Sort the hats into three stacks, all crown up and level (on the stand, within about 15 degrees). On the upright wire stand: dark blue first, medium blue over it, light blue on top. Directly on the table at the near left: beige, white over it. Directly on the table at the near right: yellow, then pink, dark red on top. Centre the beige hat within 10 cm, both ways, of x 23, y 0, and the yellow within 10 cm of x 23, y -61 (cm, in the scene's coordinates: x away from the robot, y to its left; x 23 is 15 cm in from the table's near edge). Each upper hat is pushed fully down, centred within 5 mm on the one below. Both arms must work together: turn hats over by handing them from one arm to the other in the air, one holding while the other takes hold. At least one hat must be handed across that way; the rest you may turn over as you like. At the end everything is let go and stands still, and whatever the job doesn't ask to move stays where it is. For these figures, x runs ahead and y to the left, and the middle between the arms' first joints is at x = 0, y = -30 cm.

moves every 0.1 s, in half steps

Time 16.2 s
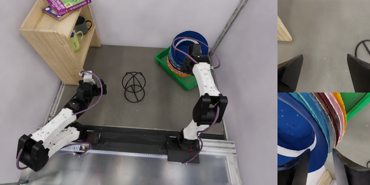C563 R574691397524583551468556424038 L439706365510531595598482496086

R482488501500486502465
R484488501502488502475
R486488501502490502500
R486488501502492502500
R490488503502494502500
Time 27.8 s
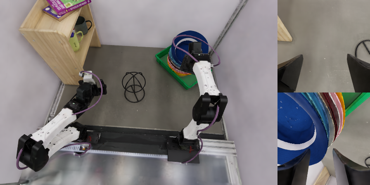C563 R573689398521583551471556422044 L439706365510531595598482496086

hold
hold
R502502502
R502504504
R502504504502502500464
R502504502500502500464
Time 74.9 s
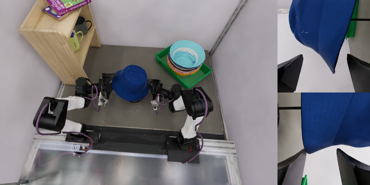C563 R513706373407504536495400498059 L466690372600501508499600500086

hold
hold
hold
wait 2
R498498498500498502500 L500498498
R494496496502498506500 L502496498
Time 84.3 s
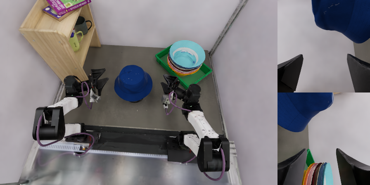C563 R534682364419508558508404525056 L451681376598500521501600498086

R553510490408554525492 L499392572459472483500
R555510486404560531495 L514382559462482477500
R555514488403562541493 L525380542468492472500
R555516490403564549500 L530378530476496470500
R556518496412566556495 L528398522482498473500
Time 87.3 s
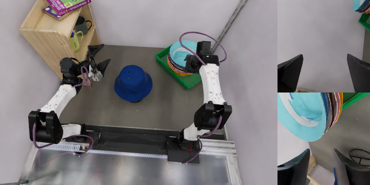C563 R573681391511582556488557419045 L457652387594485529522595479086

R528574556498520506500
R524570550500512502500
R521552539500510500500
R518538527500508498500
R513528515500508498500
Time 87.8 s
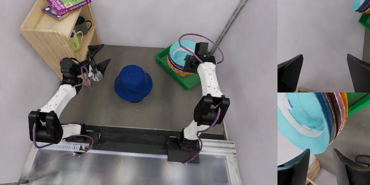C563 R575687397512582556484558420045 L457652387594485529522595479086

R513524509498506498500
R513526507496506498500
R512528505496506498500
R510526505496506498500
R508522503496506500500
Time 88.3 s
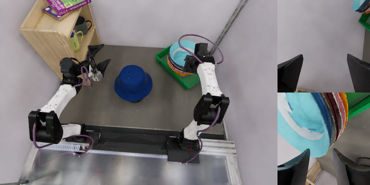C563 R575690398514582556482557420045 L457652387594485529522595479086

R506512502
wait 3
R498496498
R498496498
R498496498
R498496498
hold
R498496498
hold
R498498500
R496500502
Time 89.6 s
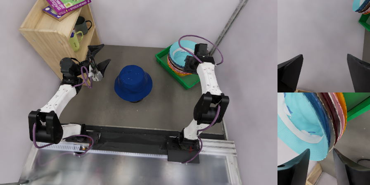C563 R576691398514582555481557420045 L457652387594485529522595479086

R496500502500498500463
R496500502500498500463
R496500502500498500475
hold
hold
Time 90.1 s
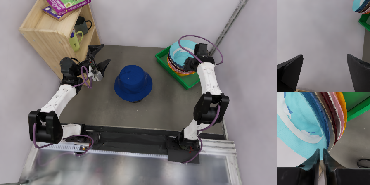C563 R576691398514582555481557420006 L457652387594485529522595479086

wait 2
R501512510
R503524518
R503526520
R503528520
R501520514
R501512510
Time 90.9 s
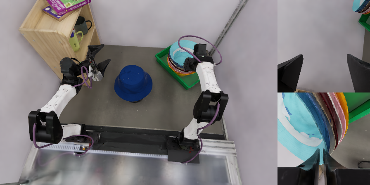C563 R577693400514583555481556420006 L457652387594485529522595479086

R500510506500498500494
R500512506500498500494
R500510506
R500512506
R500510506
R500510504
R500486502
R498464498
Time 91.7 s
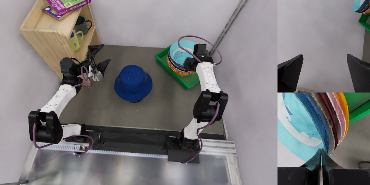C563 R577694401514583555481556420000 L457652387594485529522595479086

R498432496
R497400492
R497358490
R497332486
R494356478
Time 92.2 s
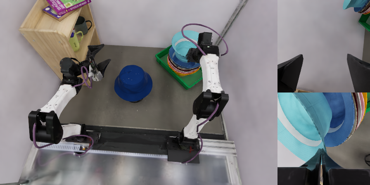C563 R577673405515580559481560423000 L457652387594485529522595479086

R494396466492500501500
R491456457486498501500
R491488459484498501500
R493496464488500501500
R494486474
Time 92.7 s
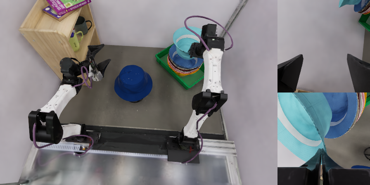C563 R577667402514583554481556419000 L457652387594485529522595479086

R495480482
R497474484
R497472488
R499478490
R499484492
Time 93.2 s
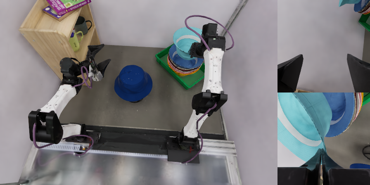C563 R577665401514583554481555419000 L457652387594485529522595479086

R502490494
R502490496
R502490498
R502490498
R502490498
R502490498
R502492498
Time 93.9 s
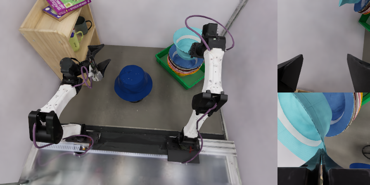C563 R577665400514583554481556419000 L457652387594485529522595479086

R502494500
hold
R500502502
R500504504
R500504504
R500504504
R500504504
R500504504
R500504504
R500504504
R473504510504488500500
R447504518506478502500
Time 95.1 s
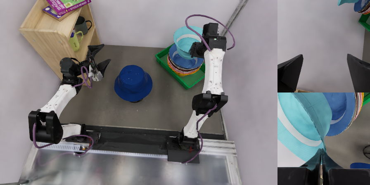C563 R576664400515582555482557420000 L457652387594485529522595479086

R394506530512456501500
R348506535516436503500
R317514543518420503500
R307518546520414505500
R319538547518416505500
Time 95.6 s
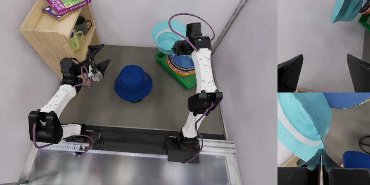C563 R549663407492576565510566425000 L457652387594485529522595479086

R331572550512420503500
R345608549506426500500
R353624545502430500500
R358626540502434500500
R362624536504436500500
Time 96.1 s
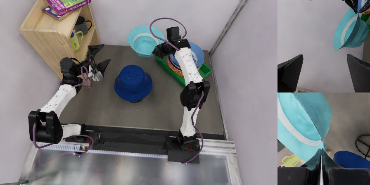C563 R522681415468574559537567436000 L457652387594485529522595479086

R378624531502444498500
R394622528498450496500
R423612523496464494500
R448600524494474494500
R469582510494484496500
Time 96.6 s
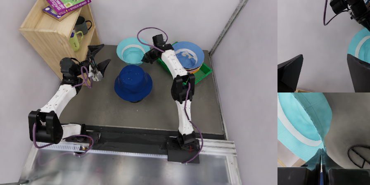C563 R507704420461579547553561441000 L457652387594485529522595479086

R478564508496488498500
R482554499498490500500
R482556499500490500500
R484556495498490500514
R483548491496490500508
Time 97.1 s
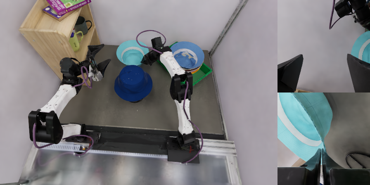C563 R507710422461579548554562443006 L457652387594485529522595479086

R487528489496490500508
R491520483494492500500
R496510474492492499506
R502498468492492499506
R509478459492492499517
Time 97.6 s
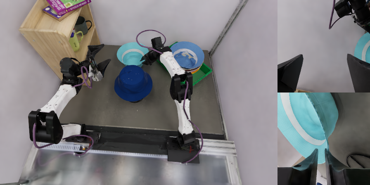C563 R506710422461578548554562443015 L457652387594485529522595479086

R519456451492492499513
R517456453494492500509
R511464459494492500500
R504484466494492500500
R502506470490492499500
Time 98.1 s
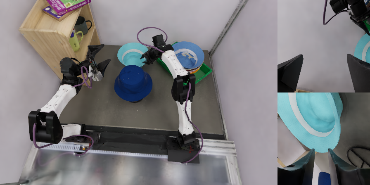C563 R507702419460577549554563445025 L457652387594485529522595479086

R502514472488492499500
R502512472490492499500
R500510476492492501500
R501506484494494500500
R501500490
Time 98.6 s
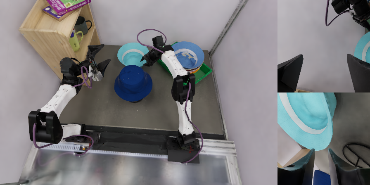C563 R507705416459580544557560443025 L457652387594485529522595479086

R502492498
R502490502
R500490504
R498490504
R498490504
R498492504
R498492504
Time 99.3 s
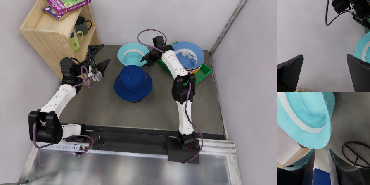C563 R508705415459580543557559443025 L457652387594485529522595479086

R500494506
R498494504
R498496504
R498496504
R514480495502506502500
R529464484504512502500
R559432462506524502509
R586414446504534502509
R610406438504546502512
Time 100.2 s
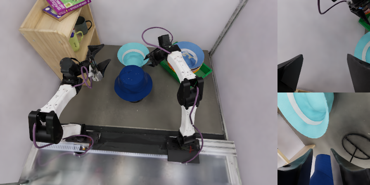C563 R516691408461577550551563442034 L457652387594485529522595479086

R622412439502554502506
R638446438494564500508
R648474441486572501500
R663512446478584502500
R673534450472590502500
